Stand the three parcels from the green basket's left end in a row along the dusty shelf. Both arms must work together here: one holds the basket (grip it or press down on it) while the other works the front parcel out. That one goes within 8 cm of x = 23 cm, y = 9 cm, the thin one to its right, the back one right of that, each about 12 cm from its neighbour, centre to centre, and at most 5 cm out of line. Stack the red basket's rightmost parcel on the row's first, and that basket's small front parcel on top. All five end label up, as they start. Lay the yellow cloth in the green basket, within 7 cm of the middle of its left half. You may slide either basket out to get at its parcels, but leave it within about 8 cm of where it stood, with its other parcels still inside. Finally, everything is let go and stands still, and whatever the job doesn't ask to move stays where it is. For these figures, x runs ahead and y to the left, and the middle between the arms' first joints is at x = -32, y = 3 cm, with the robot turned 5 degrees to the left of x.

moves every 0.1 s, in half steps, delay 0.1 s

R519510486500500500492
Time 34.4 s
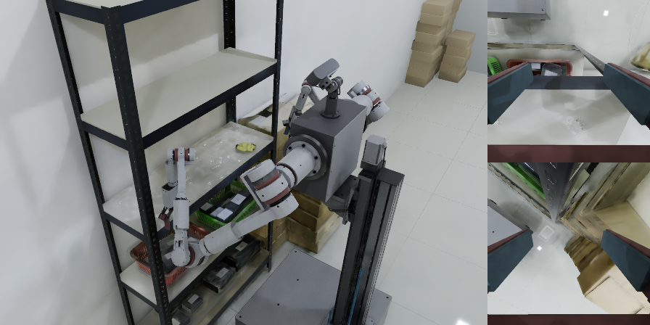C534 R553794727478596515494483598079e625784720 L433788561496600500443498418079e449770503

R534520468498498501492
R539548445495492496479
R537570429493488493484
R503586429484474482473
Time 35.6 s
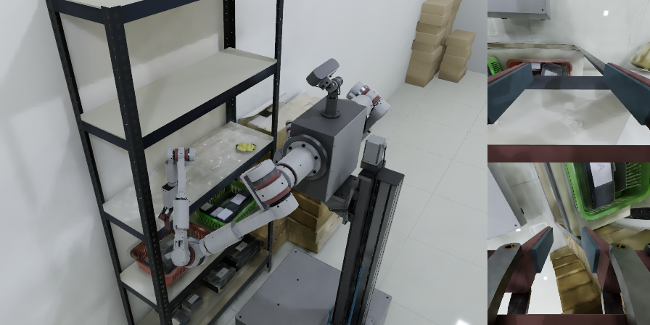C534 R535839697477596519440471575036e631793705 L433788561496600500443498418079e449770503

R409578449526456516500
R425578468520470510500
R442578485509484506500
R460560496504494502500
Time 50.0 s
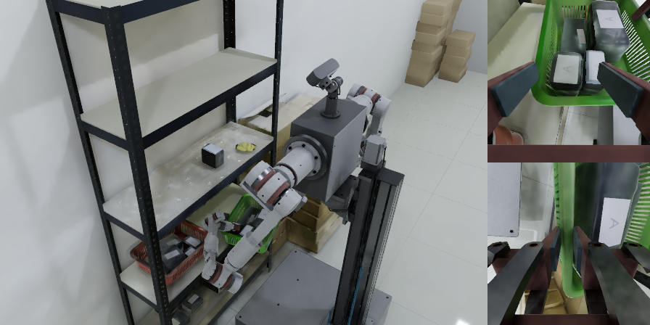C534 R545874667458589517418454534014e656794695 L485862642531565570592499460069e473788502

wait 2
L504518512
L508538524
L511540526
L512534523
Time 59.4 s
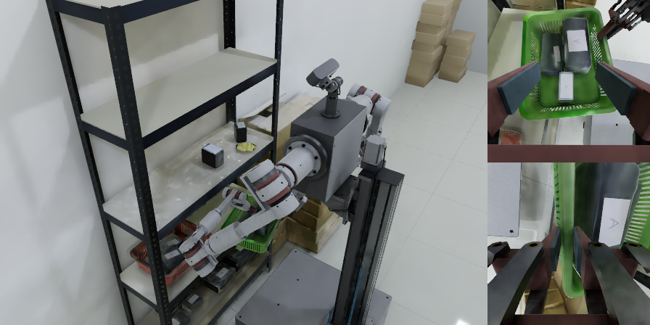C534 R545874668458589517418454534014e656794695 L503844643529577556588501453065e454774515

L482604496e535532494
L502574506
L510546510
L505524506
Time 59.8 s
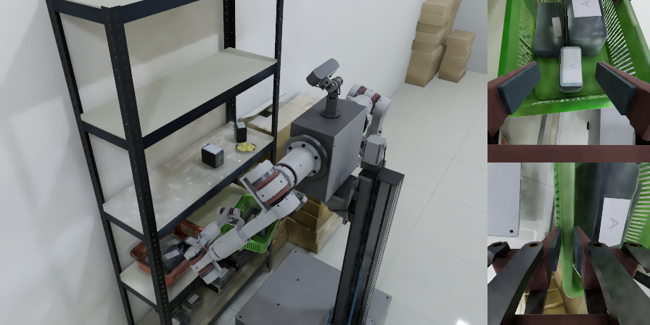C534 R545874668458589517418454534014e656794695 L499864641530577557588501452065e458778512

L504506502
hold
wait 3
L506516505
L511530509
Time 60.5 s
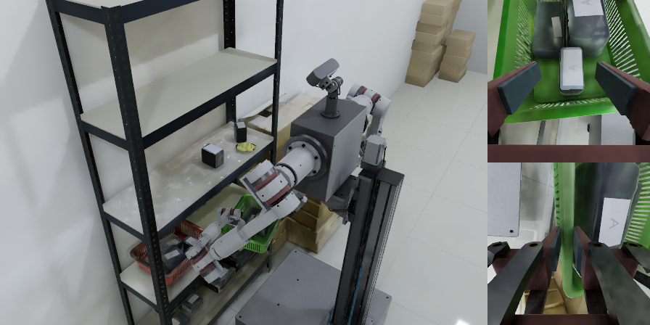C534 R545874668458589517418454534014e656794695 L500866642530577557588501453065e459779514

L513536511
L514538512
L511534512
L507532510
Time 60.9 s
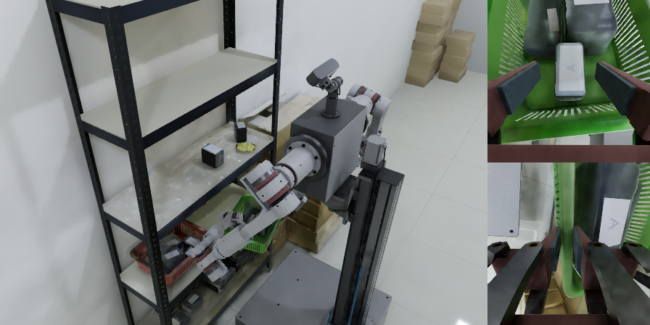C534 R545874668458589517418454534014e656794695 L502874645530577557588501452065e462781517

L506524508
L506520508
L505514506
L504510505
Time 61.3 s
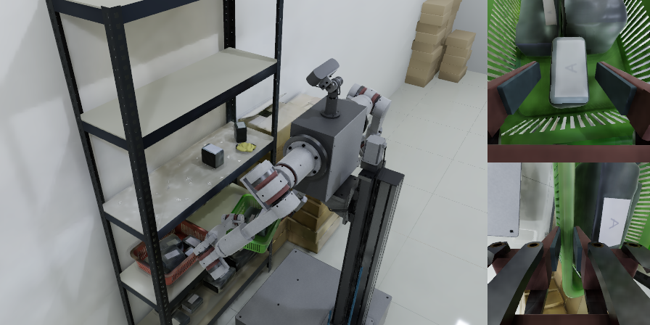C534 R545874668458589517418454534014e656794695 L503879647530577557588501452065e464782521

L501506502499500498460
L500502500499500498460
L500500500500500500460e509508496
L500500500501500502460e511508495
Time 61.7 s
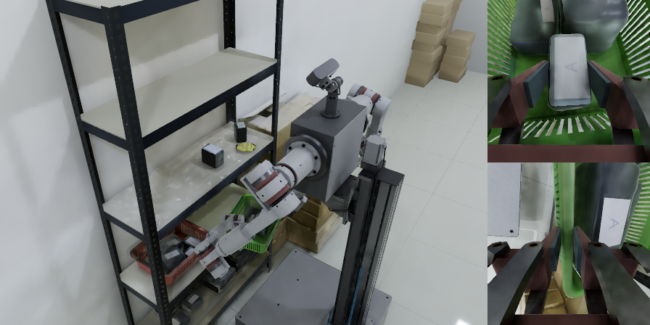C534 R545874667458589517418454534014e656794695 L504880647531577556588500452044e465783522

L500500500500500500460
L499502498500500500460
L498500501
hold
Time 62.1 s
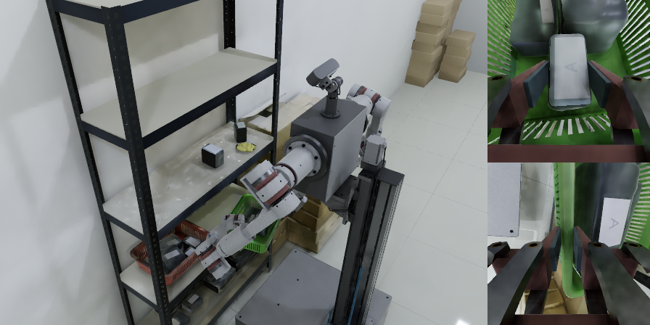C534 R545874667458589517418454534014e656794695 L504880647531577556588500452044e466783522

hold
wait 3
L500476500
L500452500
L498426501
